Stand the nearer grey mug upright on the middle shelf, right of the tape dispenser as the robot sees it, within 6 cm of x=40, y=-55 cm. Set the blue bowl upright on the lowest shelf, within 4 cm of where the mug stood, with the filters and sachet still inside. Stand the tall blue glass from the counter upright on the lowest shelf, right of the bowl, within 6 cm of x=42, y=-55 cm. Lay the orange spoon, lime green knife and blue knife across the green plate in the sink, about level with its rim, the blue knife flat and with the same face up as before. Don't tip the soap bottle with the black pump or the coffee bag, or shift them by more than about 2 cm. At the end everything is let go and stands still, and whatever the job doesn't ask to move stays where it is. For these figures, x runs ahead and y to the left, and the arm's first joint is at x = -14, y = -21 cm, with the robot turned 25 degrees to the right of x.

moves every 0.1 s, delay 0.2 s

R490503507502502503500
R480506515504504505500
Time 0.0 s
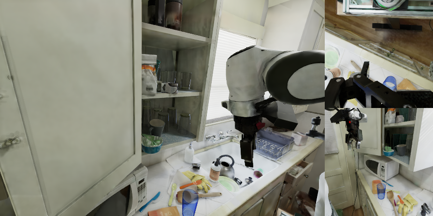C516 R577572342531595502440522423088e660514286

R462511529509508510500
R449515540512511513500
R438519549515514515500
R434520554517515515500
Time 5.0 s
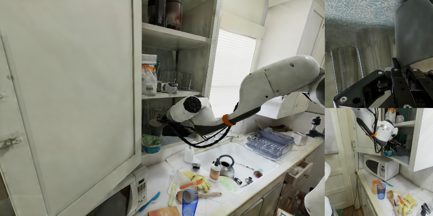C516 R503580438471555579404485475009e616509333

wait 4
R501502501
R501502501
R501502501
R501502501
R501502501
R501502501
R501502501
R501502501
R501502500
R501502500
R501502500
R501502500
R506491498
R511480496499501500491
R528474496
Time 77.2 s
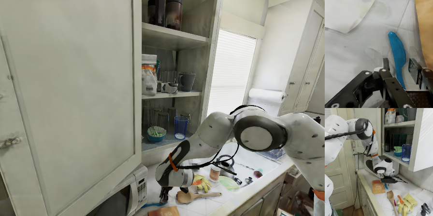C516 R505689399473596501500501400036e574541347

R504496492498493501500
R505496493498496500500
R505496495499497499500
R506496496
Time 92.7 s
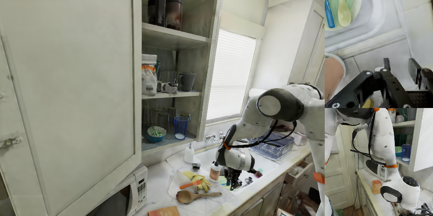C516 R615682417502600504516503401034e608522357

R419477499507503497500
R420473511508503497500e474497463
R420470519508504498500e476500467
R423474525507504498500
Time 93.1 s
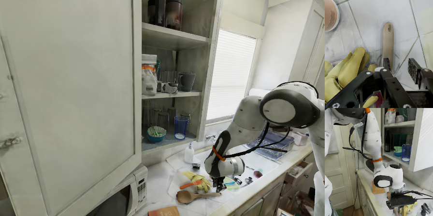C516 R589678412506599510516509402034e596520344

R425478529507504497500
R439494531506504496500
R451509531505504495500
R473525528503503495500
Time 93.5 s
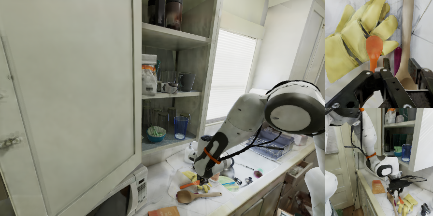C516 R563669417505598519514518403034e590521336

R488535525502503495500
R497529518500503497500
R500519514500503498500
R498508512
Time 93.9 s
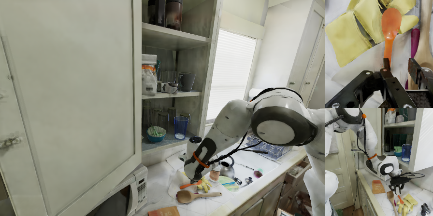C516 R554674422509597522514521403034e581528336

R496501509
R496499506
R497499505
R498499504
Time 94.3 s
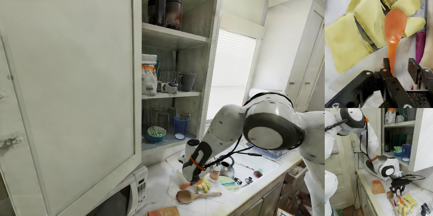C516 R554678424511597522514521403034e578532338

R500500503
R501501502
hold
hold
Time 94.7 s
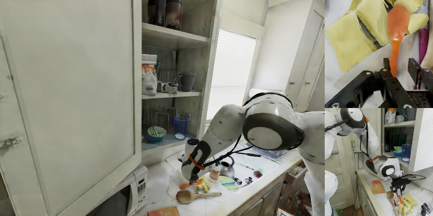C516 R553677425510597523512522403034e578532338

hold
hold
hold
hold
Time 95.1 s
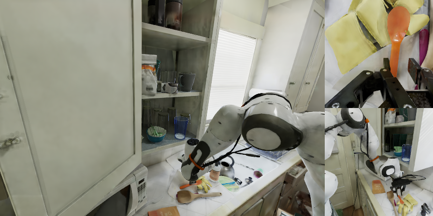C516 R553678425510597522512521403034e577533338

hold
R502509501
R503520503
R504529505
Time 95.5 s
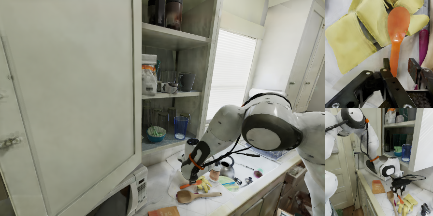C516 R554678425510597522512521403034e577533339

R504536507
R502533509
R500529510
R497519508503500502500
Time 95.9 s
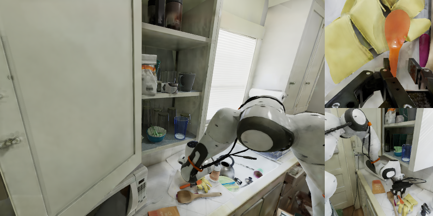C516 R556685425511597520512518402034e576536342

R495510506503500502500
R495504504503500502466
R495501503502500502466
R496501503502500502470
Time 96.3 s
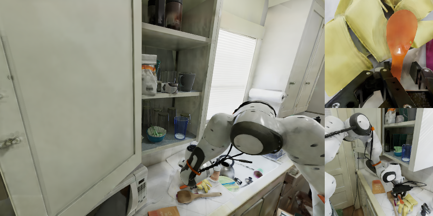C516 R556690427512597520512519402032e574541345

R496501502502500502480
R497501502502500501485
R498501501501500501485
R500501500501500500485
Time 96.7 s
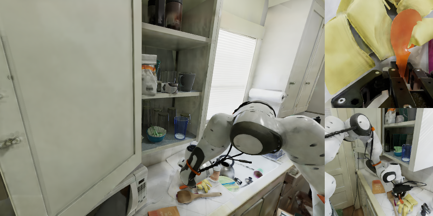C516 R556690427511597521511520403015e574541345

hold
hold
hold
hold
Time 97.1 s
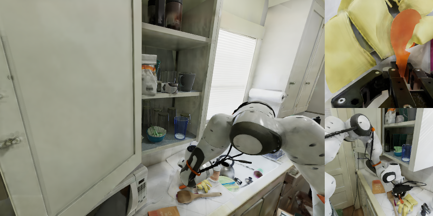C516 R555690428510597522512521403015e574541345

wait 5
R500485495
R500470491
R508449482499499503490
R516432471496498506490
R533427461493497510490
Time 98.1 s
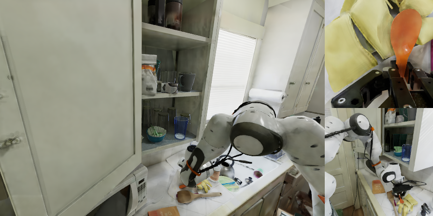C516 R555688428511597524512522403015e575539344

R547426455491495513490
R563436458491494514490
R571445464492494514490
R579457477493494513490
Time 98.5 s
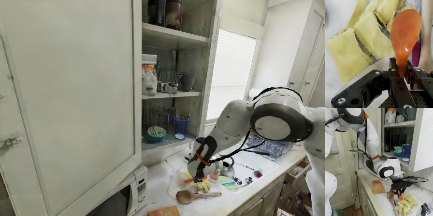C516 R563673422504598521510521403015e587525339

R581467487495494511490
R581477498497495509490
R578485505498496508490
R576492512498496506490
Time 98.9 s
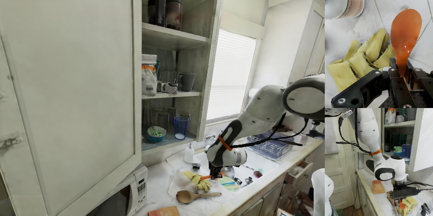C516 R589663419495599516511516402015e609513339

R574497517498496505490
R572502524498495505490
R569506532498495505490
R565516544498495505490
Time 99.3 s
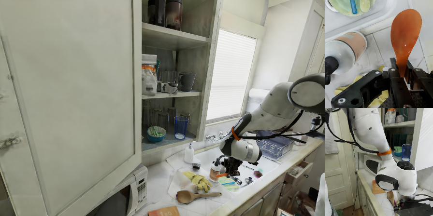C516 R615661422492598515511516402015e619511342

R562525552498495505490e501530559
R549537563498494505490e500542572
R536548569497493507490
R517557575497492508490
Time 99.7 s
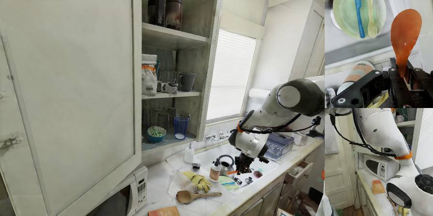C516 R636664432488598515512517402015e621515351

R503563579497492509490
R493568580498492509490
R489570579498492510490e520582567
R488573571499493509490e524582558
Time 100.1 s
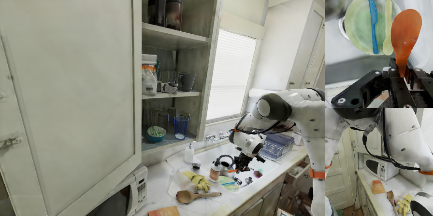C516 R644677450482598512515515402015e623529371

R490573563500494509490
R493570547500495506490
R493566536500496504490
R492551526500496503490
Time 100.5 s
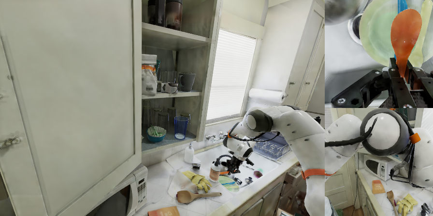C516 R641698467475596510518515403015e627550386

R493537520500496503490e517540513
R495522517501497503490e518526508
R498510516502498503490
R501504515
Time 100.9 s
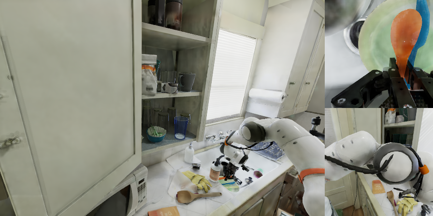C516 R640715471474596508520513403015e629565392

R501502513
R500504511
R499505509
R499506508e513509502
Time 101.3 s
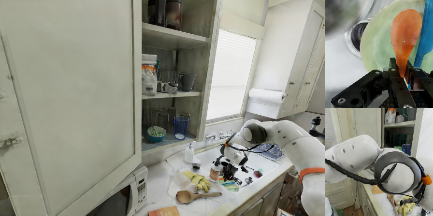C516 R640718472472596509519514403015e632569393

R499507508e515509502
R500505508
R500505506
R500505506
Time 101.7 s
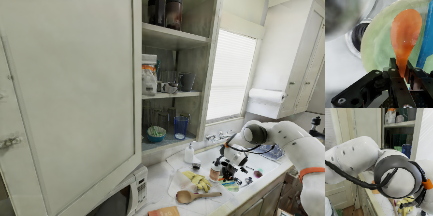C516 R639719473472596509519515403015e634570394

R500505506
R500505506
R500505506
R500505505
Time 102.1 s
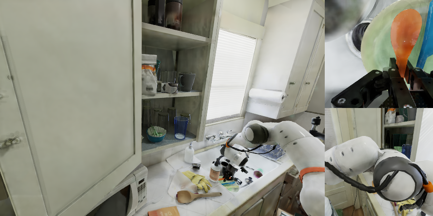C516 R640719473471595509519515403015e635570394

R501505503
R501505501
R501505499
R501505498
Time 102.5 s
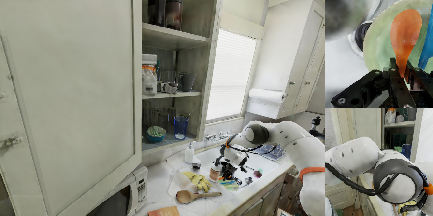C516 R639719475471595509520516403015e636571394

R501505498
R501505498
R501505498
R501505498
R501505497
R501505497
R501506498
R501507499
R501508499
R500509500
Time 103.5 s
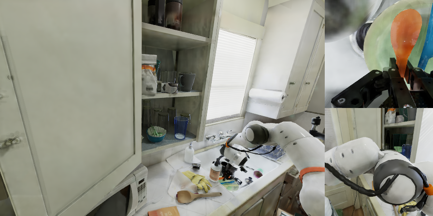C516 R639719475471595510520516403015e636571394

R500511499
R500512499
R501512497498500499514e506509501
R501512495498500499511e506508501
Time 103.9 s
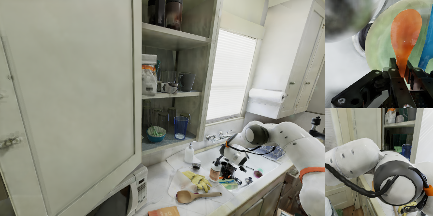C516 R639719477471595510520517403015e636572394

R501511493498500499511
R502512491
R502512490
R502512490
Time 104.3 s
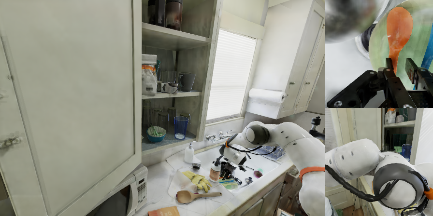C516 R639719478471595511520517403026e637572394

R502512490
R502512490
R502512490
R502512490
R502512490
R502503490
R502493490
R503473488
R503454487
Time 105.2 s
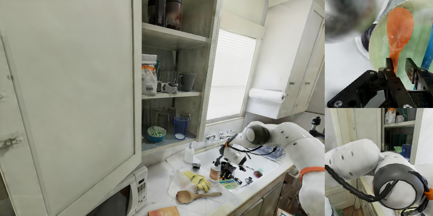C516 R639719478471595511520517403026e637572394

R501431482498499500508
R498411477498499500508e498417473
R494412473498499501512e497417470
R492420468497499501506
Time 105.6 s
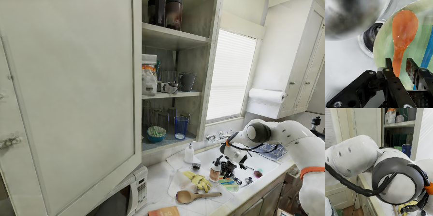C516 R640712478472595511520517404031e637567393

R492443467496499502500
R493464469496499502500
R494478474496499502500
R495485478496499501500
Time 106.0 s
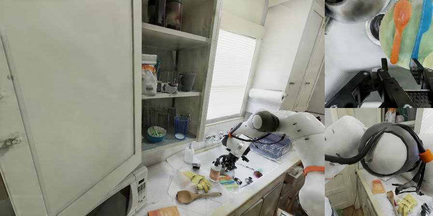C516 R639694477473595512520518404040e637552388

R495487482497499501500
R495485484497499501500
R496485487
R498486491
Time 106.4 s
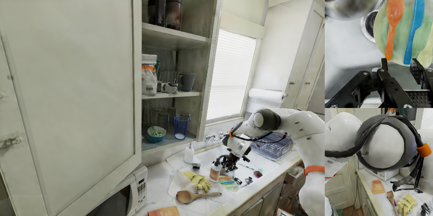C516 R639694473473596511520517404040e637549386

R500489495
R501495498
hold
R501504501
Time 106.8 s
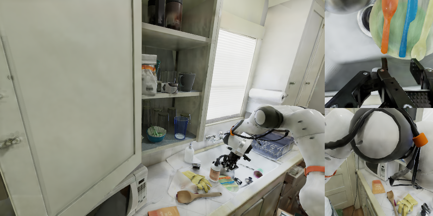C516 R638689471472595509521515403040e636545384

R501505502
R501504503
R501504504
R501504504
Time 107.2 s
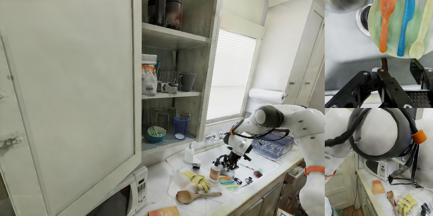C516 R638689470472596508521515403040e636545384

R500504504
R500504504
R500503504
R501502504
R501501504
R501501503
hold
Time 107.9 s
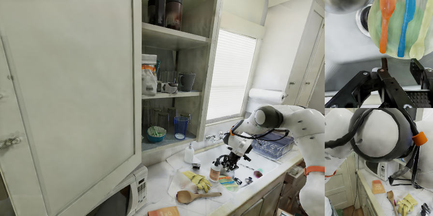C516 R638690470472596508521515403040e636545384

hold
hold
hold
hold
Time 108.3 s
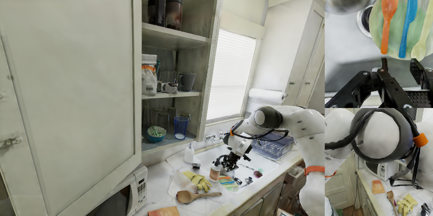C516 R638690471472596509521515403040e636546385

hold
hold
hold
hold
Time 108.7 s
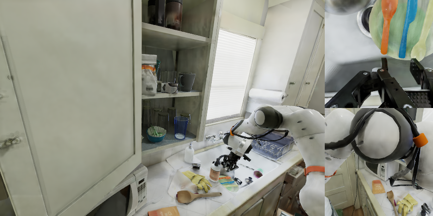C516 R638690471472596509521515403040e636546385

hold
hold
hold
hold
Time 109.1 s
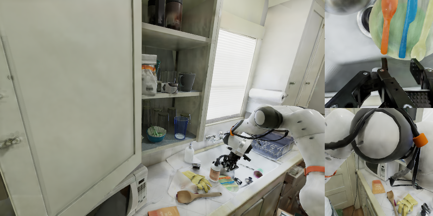C516 R638690471472596509521515403040e636546385

hold
hold
hold
hold
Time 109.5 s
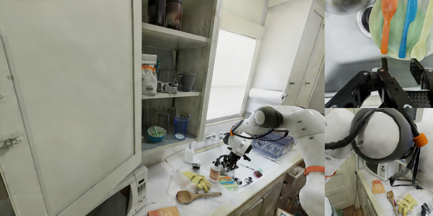C516 R638690471472596509521515403040e636546385

done
